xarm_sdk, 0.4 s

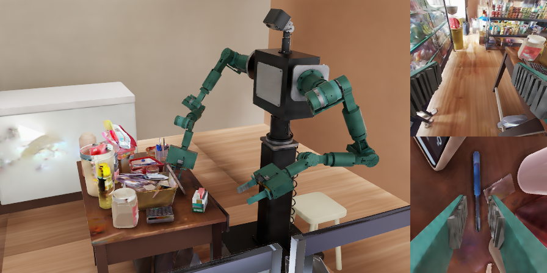R 463 -164 42, 33 5 -94, 88 -39 28, 24. L 362 466 248, 94 -1 -35, -1 -100 2, 80. Camera 937 1617 948, -32 -88 -34, -94 34 0
right.set_servo_cartesian([463.1, -163.6, 42.3, 163.3, -9.9, 69.0])
right.set_gripper_position(252)
left.set_servo_cartesian([361.9, 465.9, 248.3, 176.4, -69.4, 3.0])
left.set_gripper_position(850)

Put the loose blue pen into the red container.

right.set_servo_cartesian([463.7, -162.5, 37.9, 163.3, -9.9, 68.6])
right.set_gripper_position(237)
left.set_servo_cartesian([361.9, 466.0, 248.3, 176.6, -69.4, 2.8])
